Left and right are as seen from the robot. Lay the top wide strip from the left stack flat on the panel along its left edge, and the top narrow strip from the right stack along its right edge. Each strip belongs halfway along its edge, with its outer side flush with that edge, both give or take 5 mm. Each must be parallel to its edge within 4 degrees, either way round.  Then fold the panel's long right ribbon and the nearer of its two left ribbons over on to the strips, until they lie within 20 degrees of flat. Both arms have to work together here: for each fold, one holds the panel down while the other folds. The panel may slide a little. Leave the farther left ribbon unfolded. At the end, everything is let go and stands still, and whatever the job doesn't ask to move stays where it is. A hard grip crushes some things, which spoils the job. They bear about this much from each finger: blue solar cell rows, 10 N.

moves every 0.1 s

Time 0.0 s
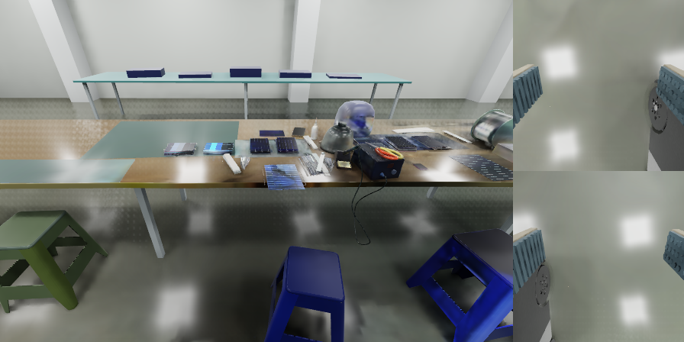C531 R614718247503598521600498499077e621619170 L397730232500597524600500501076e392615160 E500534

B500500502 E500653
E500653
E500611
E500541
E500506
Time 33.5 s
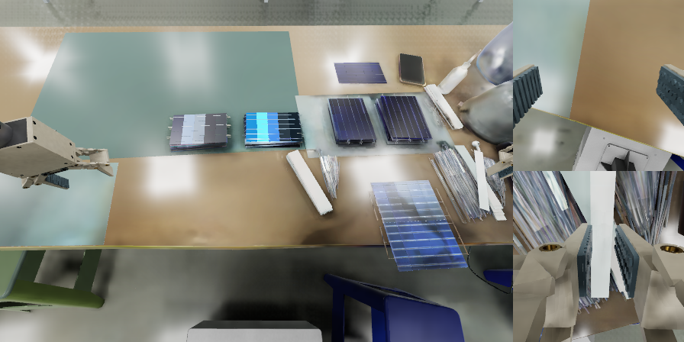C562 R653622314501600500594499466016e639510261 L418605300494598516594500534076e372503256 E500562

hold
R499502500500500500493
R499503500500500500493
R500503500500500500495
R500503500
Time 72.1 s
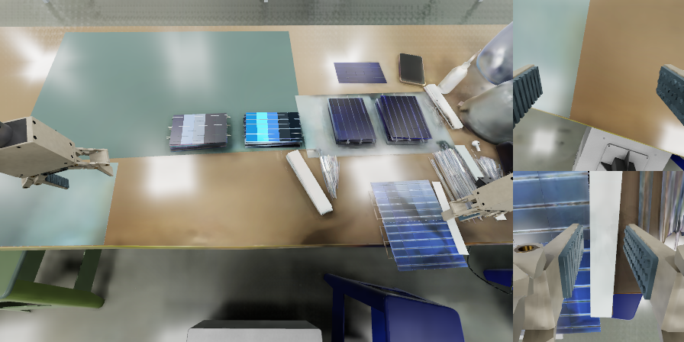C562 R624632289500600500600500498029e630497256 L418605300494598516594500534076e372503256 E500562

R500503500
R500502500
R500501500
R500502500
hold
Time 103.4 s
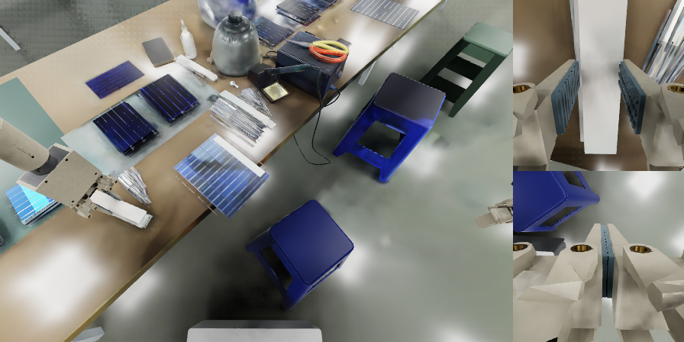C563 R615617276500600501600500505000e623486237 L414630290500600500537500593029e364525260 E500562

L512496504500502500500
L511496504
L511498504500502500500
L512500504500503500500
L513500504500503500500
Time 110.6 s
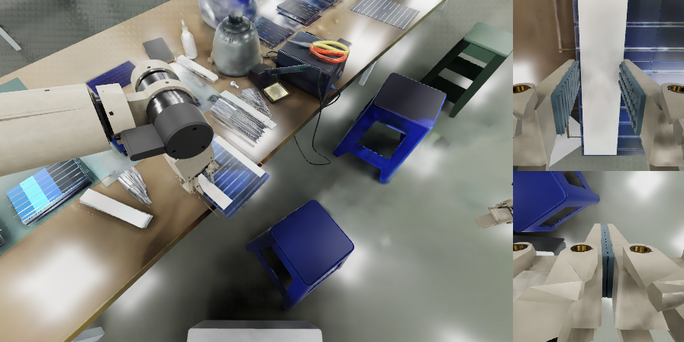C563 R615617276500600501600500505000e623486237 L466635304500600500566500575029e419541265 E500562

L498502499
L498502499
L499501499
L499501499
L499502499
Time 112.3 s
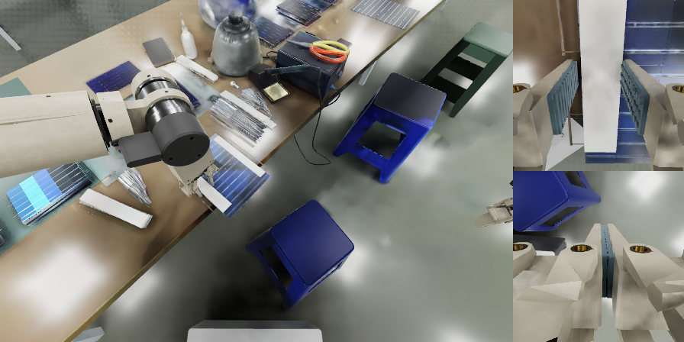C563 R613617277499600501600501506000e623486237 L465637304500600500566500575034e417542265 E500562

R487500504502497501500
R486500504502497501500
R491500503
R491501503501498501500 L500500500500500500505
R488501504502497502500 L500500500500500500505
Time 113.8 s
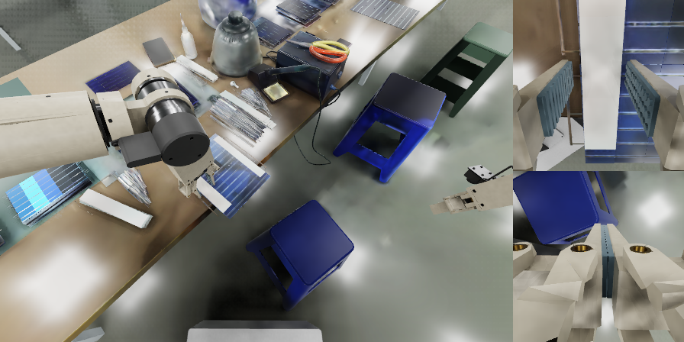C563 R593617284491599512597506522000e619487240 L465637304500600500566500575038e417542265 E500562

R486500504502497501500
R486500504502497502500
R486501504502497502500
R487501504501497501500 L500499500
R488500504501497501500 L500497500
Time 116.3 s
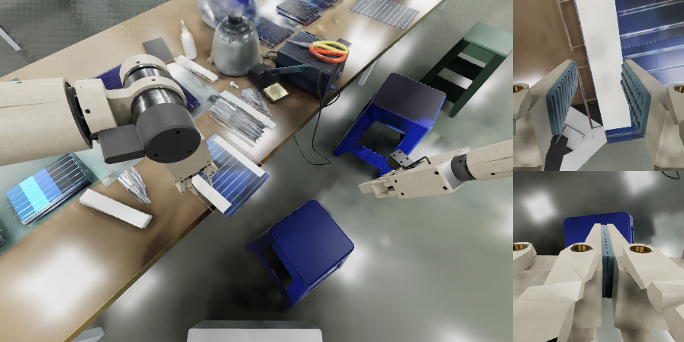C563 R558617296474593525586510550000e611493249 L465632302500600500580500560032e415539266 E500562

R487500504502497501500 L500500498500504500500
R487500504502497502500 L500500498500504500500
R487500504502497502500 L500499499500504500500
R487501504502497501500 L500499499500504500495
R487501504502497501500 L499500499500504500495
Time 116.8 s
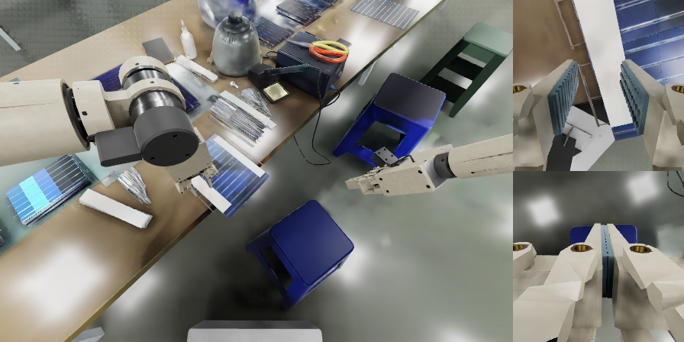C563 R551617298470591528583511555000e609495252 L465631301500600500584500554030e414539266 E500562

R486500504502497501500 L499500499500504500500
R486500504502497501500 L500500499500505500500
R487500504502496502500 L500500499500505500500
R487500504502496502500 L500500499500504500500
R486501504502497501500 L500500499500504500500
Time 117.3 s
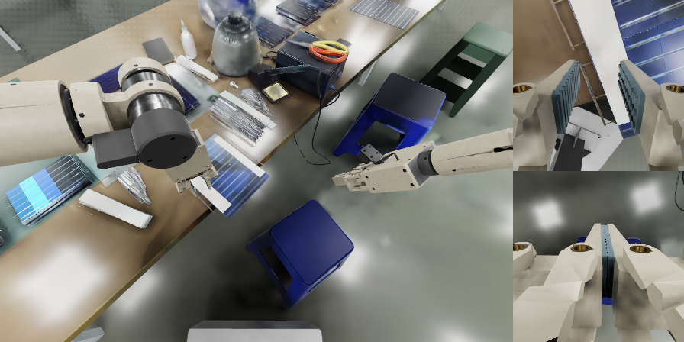C563 R545617300466590529579511560000e608497254 L465631301500600500588500547028e414539266 E500562

R487501504501498501500 L500500499500504500500
R487500504501497501500 L500499499500504500495
R487500504502497501500 L499499499500504500495
R487500504502497502500 L499500499500504500500
R486500504502497502500 L500500499500504500500
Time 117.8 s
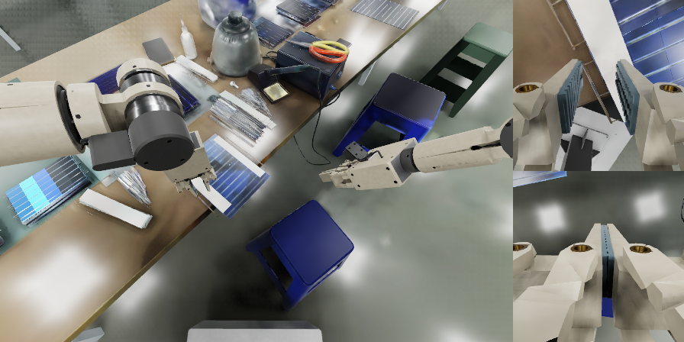C563 R537617303462588530576510564000e605500256 L465631300500600500592500540024e413539266 E500562

R486501505502497501500 L500500498500504500500
R486501504502497501500 L500500498500504500500
R486500504502497501500 L500500499500505500500
R487500504502497501500 L500500499500504500500
R487500504502497502500 L499500499500504500495
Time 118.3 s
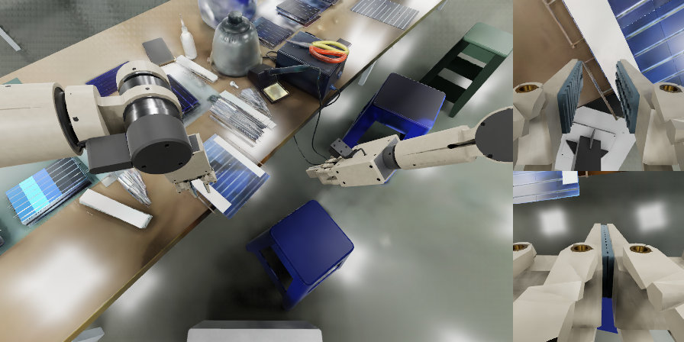C563 R530617306459585531572509569000e603503259 L465631299500600500595500532024e412538266 E500562

R487500504502497502500 L499499499500504500495
R487501504502497501500 L500499499500504500500
R486501504502497501500 L500500499500504500500
R486500504502497501500 L500500499500504500500
R487500504502496501500 L500500499500505500500
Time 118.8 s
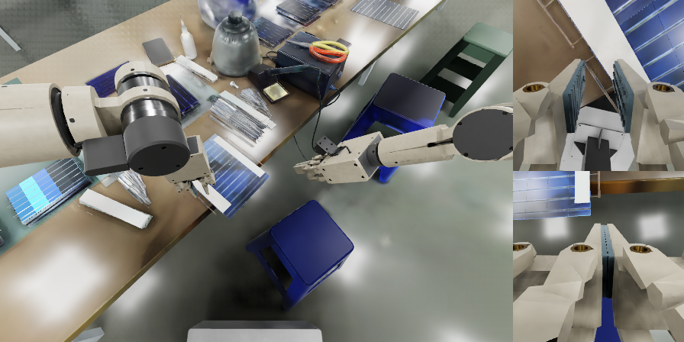C563 R523617308455583532568508573000e601506261 L465631299500600500597500525020e412538266 E500562

R487500504502496502500 L500500499500505500500
R487501504502497502500 L499500499500504500500
R487501504502498501500 L499500498500504500495
R487501503502497501500 L500500498500504500495
R486501504502497501500 L500499499500504500500
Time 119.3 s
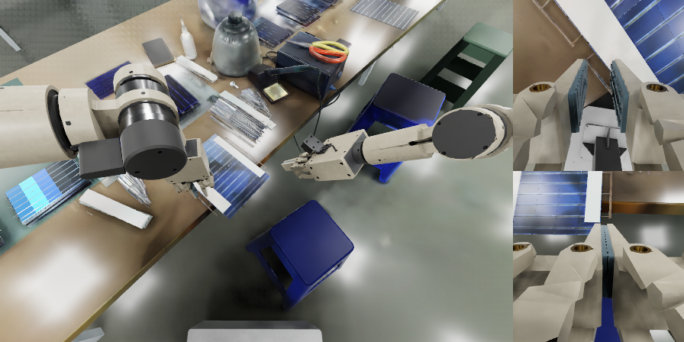C563 R516618310451581533563507577000e600511263 L465631298500600500599500517017e411538267 E500562

R486501504502497501500 L500499499500504500500
R486501504502497502500 L500500499500504500500
R487502504501497502500 L500500499500504500500
R487502504501497501500 L500500499499504500500
R487501504502497501500 L499500499499504500500
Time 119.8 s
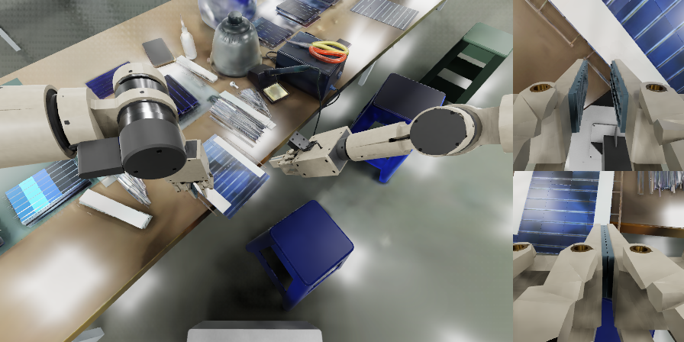C562 R509618313447579533559506581000e598516265 L465631297500600500600500510016e411538267 E500562

R487503503502497501500 L500500499500504500495
R487505503502498501500 L500500499500504500495
R487505503502498501500 L500500498500504500500
R488505503501497501500 L500500498500505500500
R488505504501497502500 L499500499500505500500
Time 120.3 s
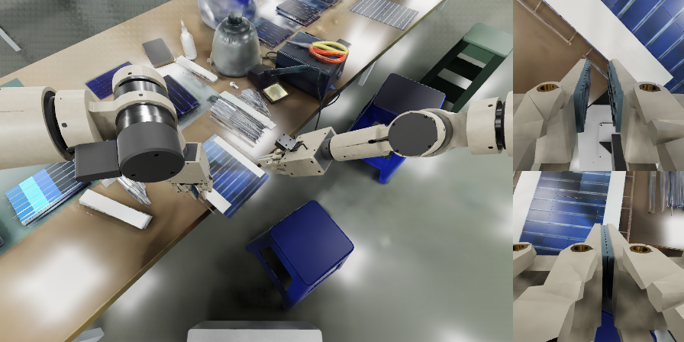C562 R502620315444576533555504584000e595521268 L465631297500600500600500501013e410538267 E500562

R487505504502498502500 L499500499500504500500
R487506504502498501500 L500499499500504500500
R488505503501497501500 L500500499500504500500
R489506502 L500500499500504500500
R489508503501499501500 L500500499500504500500
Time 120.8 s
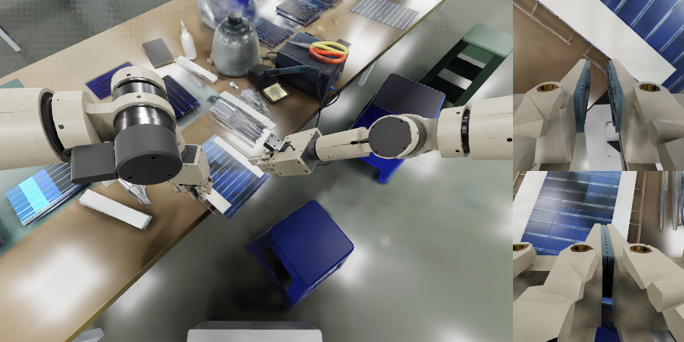C562 R496623317441574532551503586000e592529270 L465631296500600500600500493012e410538267 E500562

R489509503502498501500 L500500499500505500500
R490510503 L500500498500505500500
R490509503501498501500 L499500498500504500500
R489508502 L499499499500504500500
R490508502501498501500 L500499499500504500500
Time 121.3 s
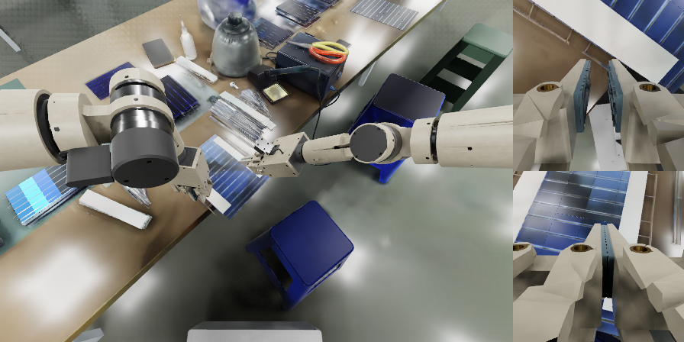C562 R490628319439572532548502588000e590536271 L465631295500600500599500485012e409538267 E500562

R492506502 L500500499500503500500
R494506502 L500500499500505500495
R493506501501499500500 L500500499500506500495
R493505501 L500500498500506500500
R495505501 L499500498500505500500
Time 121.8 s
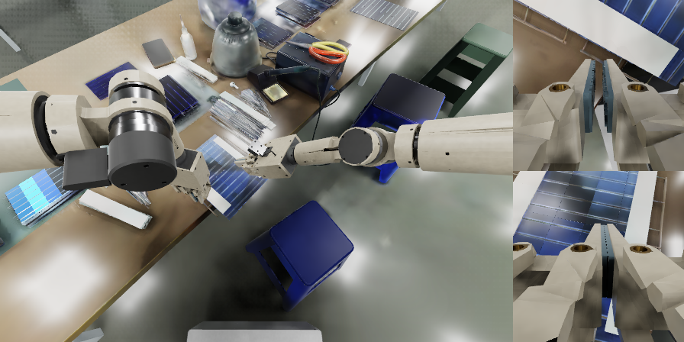C562 R487631320438571532547501588000e587541271 L465631294500600500597500475005e409538267 E500562

R495505501500499501500 L499500499500505500500
R495504501 L500500499500505500500
R497503501
L500500498500507500495
L499500496500513500495
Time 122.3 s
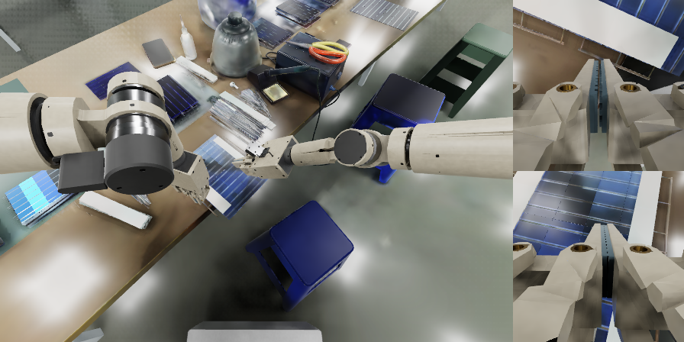C562 R485632320437571532546501589000e587544271 L464631294500600500593500464000e408539267 E500562

L499501497500510500500
L500501497500507500500
L500502497500507500500
L500502498500507500500
L500502498500506500500
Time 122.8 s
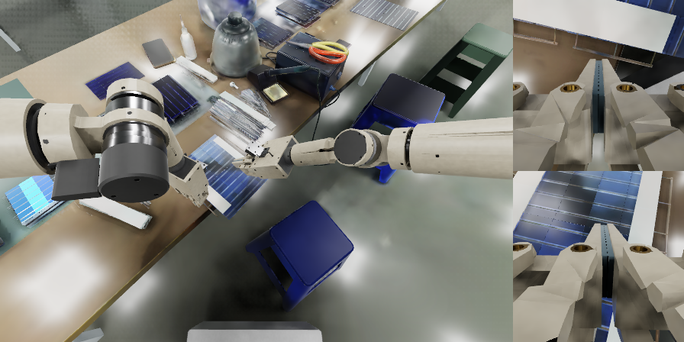C562 R485632320437571532546501589000e587544271 L464631292500600500587500450000e407539267 E500562

L499501497500505500500
L499501498500503500500
L500501499500503500500
L500501499500505500500
L500501498500505500500
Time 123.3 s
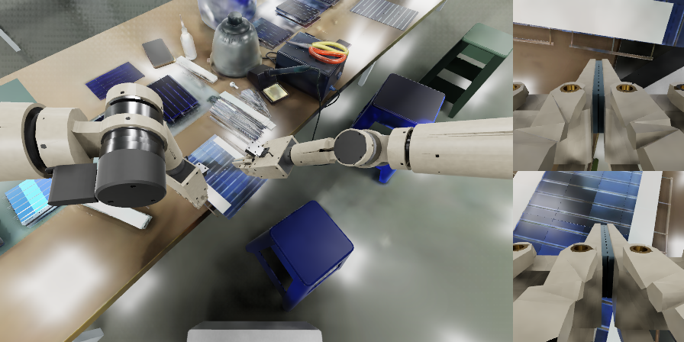C562 R485632320437571532546501589000e587544271 L464632291500600501583500444000e407539268 E500562

L500502498499505500500
L499502498499505500500
L500501498500505500500
L500501499500503500500
L500501499500503500500
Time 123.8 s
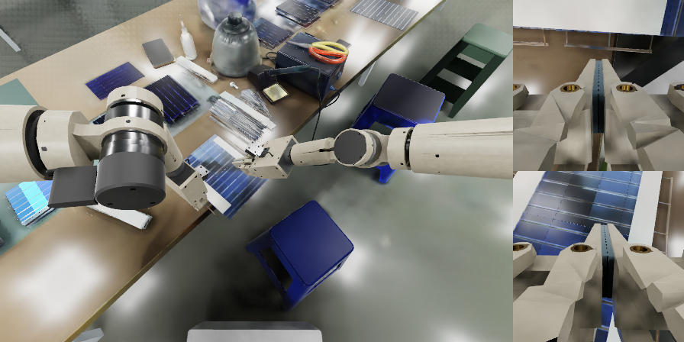C562 R485632320437571532546501589000e587544271 L464633290500600500578500437000e406540268 E500562

L500501498500504500500
L499501498500504500500
hold
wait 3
L500501500
R500502500 L500502500
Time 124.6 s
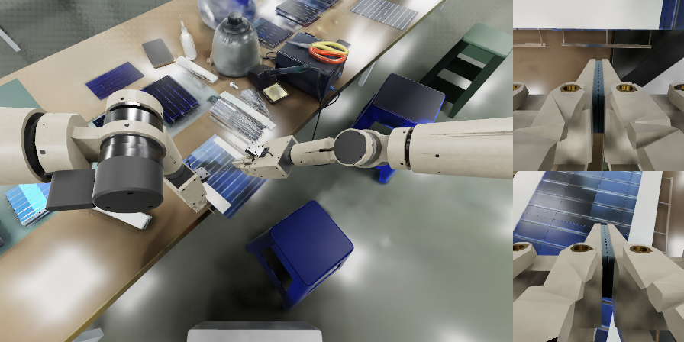C562 R485633320437571532546501589000e587544271 L464633290500600500575500434000e406540268 E500562

R500503500 L500503500
R500503500 L500503500
R499502500 L500503500
R499502500 L500503500
R500502499
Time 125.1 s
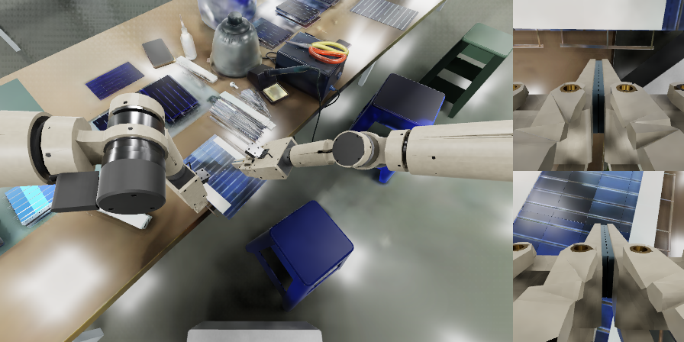C562 R485634320437571532546501589000e586545271 L464634290500600500575500434000e406541268 E500562

R500502499 L500502500
R500503500 L501502500
R500503500 L501503500
R500502500 L500503500
R500502500 L500503500
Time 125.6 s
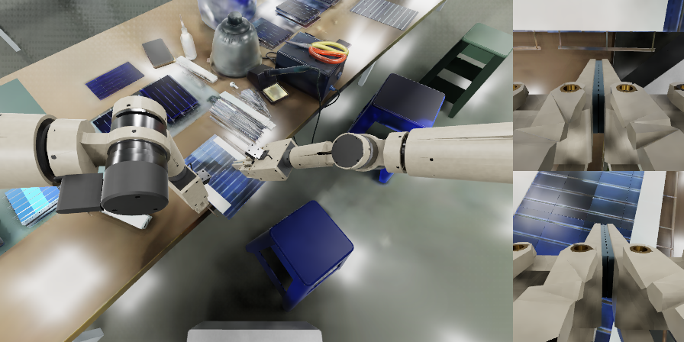C562 R485635320437571532546501589000e586546271 L464635290500600500575500434000e407542268 E500562

R500503500 L500503500
R500502500
L500502500
L500502501
L500502500
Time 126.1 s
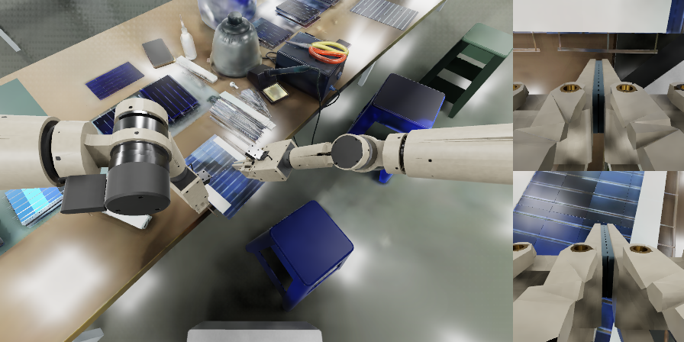C562 R485636320437571532546501589000e586547271 L464636290500600500575500434000e407542268 E500562

L500503500
L500503500
L500503500
hold
hold
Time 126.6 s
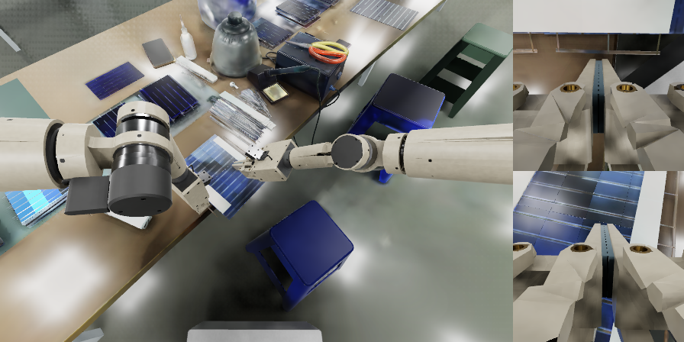C562 R485636320437571532546501589000e586547271 L464638290500600500575500434000e407543268 E500562

L500501500
L500502500
hold
L500501500
L500502500
L500502500
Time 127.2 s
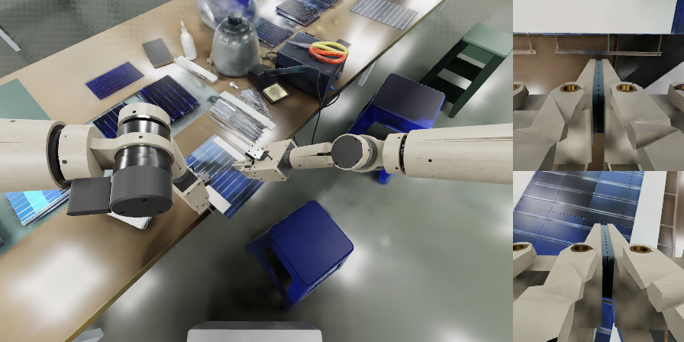C562 R485636320437571532546501589000e586547271 L464638290500600500575500434000e407543268 E500562

L500502500
hold
L500502500
L500502500
hold
L500500500
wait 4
R500501500501500500500
hold
hold
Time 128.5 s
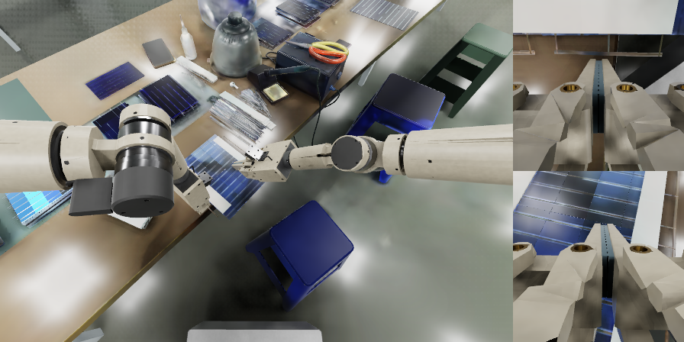C562 R485636320437571532546500589000e586547271 L464639290500600500575500434000e407544268 E500562

hold
R500501500
hold
R500502500
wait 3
R500501500
hold
R500501500
R500501500
R500502500
hold
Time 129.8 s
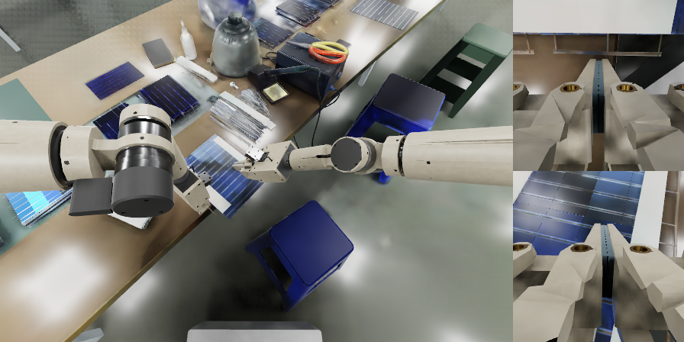C562 R485636320437571533546500589000e586548271 L464639290500600500575500434000e407544268 E500562

R500500500
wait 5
R500501500
hold
hold
hold
hold
L501500501
L502500502
L502500502
L502500502
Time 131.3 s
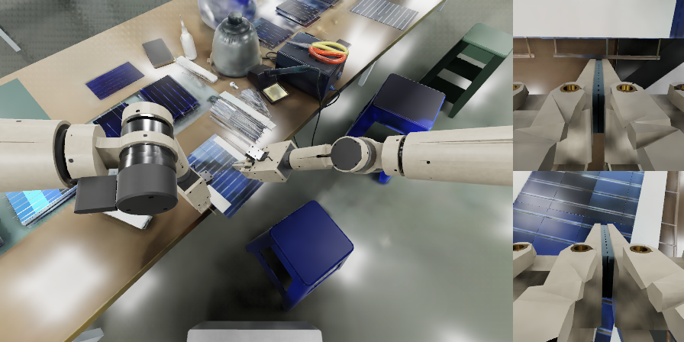C562 R485636320437571533546500589000e586548271 L465638291500600500575500434000e408544268 E500562

L501501502
L501501501
L501499500
L500497500
L500496501
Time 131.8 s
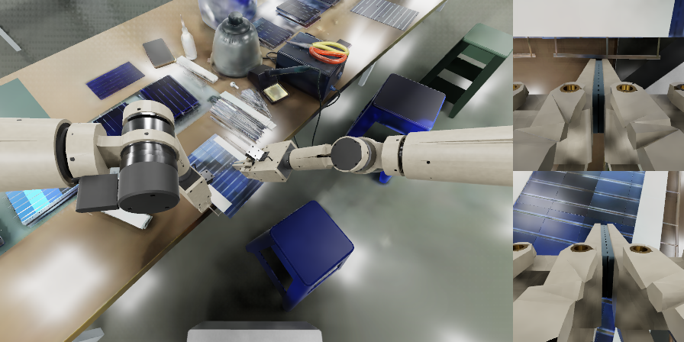C562 R485636321437571533546500589000e586548271 L465638291500600500575500434000e408544268 E500562

L501497501
L499498499
L498499497
L498501498
L499504499
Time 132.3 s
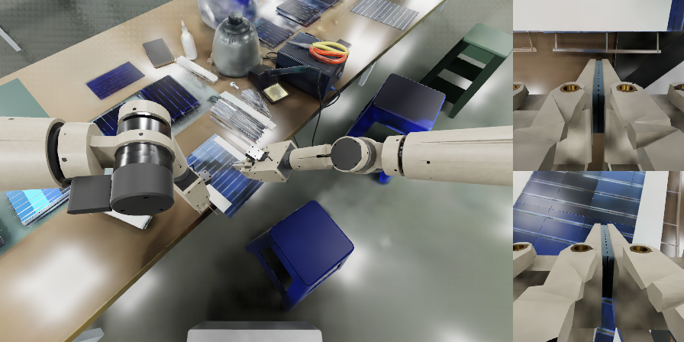C562 R485636321437571533546500589000e586548271 L465638290500600500575500434000e407543268 E500562

L500503500
L500501501
L501500502
L502500502
L502500502
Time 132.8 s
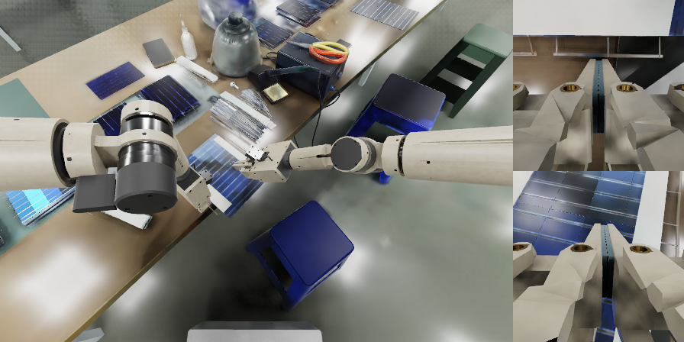C562 R485636321437571533546500589000e586548271 L465638291500600500575500434000e408543268 E500562

L501499501
L501498500
L501497501
L501496502
L502496502
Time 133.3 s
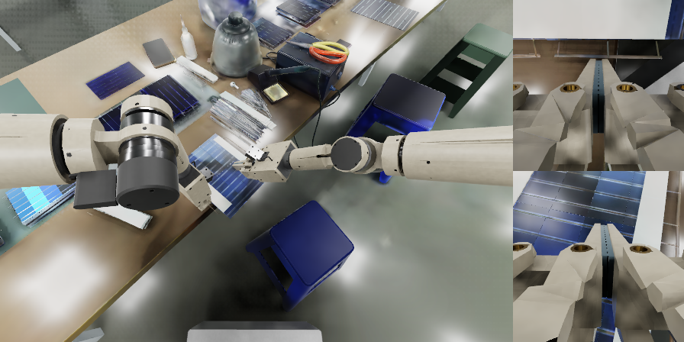C562 R485636321437571533546500589000e586548271 L466636292500600500575500434000e409543267 E500562

L502497502
L503498502
L503499503
L503499504
L504500504
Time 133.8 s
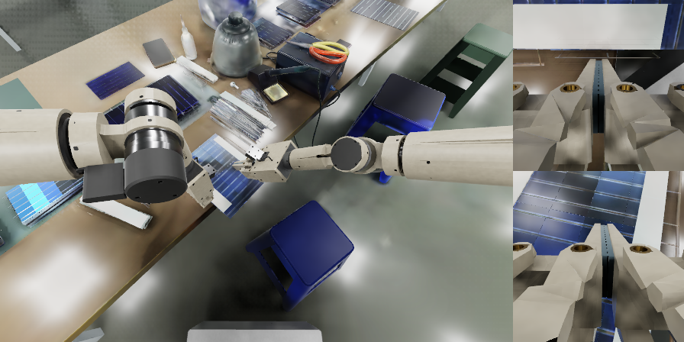C562 R485636321437571533546500589000e586548271 L467635293500600500575500434000e411543267 E500562

L504502504
L504503504
L504503505
L504503504
L504503503
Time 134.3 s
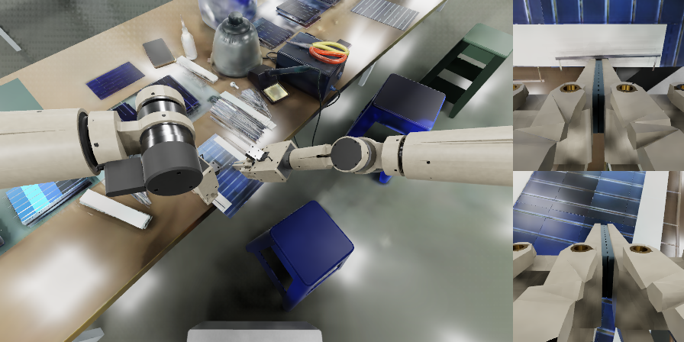C562 R485636320437571533546500589000e586548271 L469637296500600500575500434000e414545266 E500562

L502502502
L501502501
L501502501
hold
L496492504
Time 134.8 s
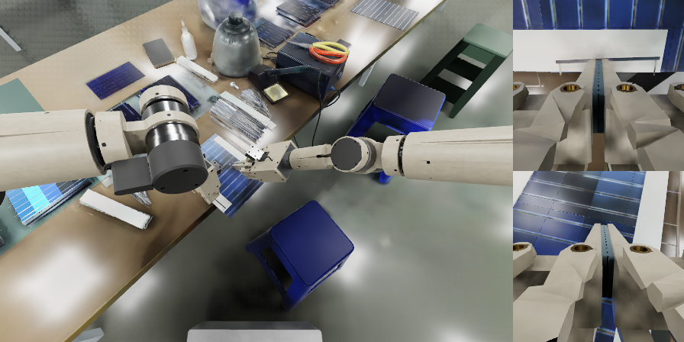C562 R485636321437571533546500589000e586548271 L469637296500600500575500434000e415545266 E500562

L491484509
L489490511
L490498510
L490500509
L490501509
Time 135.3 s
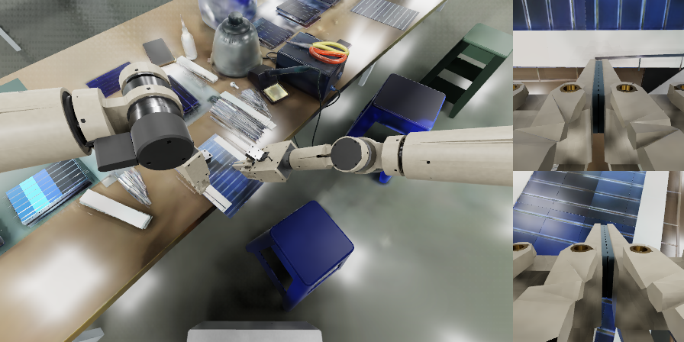C562 R485636320437571533546500589000e586548271 L464633302500600500575500434000e412544267 E500562

L490501510
L490500510
L492500507
L492501507
L490501509
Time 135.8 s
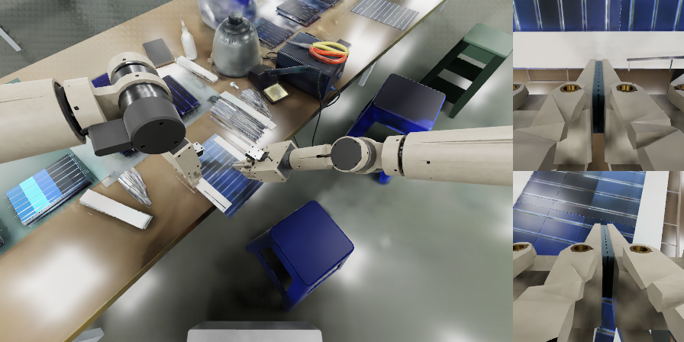C562 R485636320437571533546500589000e586548271 L459633306500600500575500434000e410544267 E500562

L489500509
L490500509
L490501509
L490501509
L492501508
